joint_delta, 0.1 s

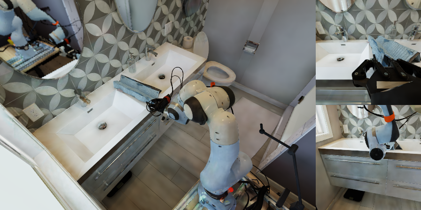R joints -15 26 -2 -127 149 122 15, 690 -115 40, 97 17 -17, 17 -99 0, 30. Camera -9 426 1043, 48 -43 -76, -67 -74 0

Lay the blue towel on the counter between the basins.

R499493499491498497500499
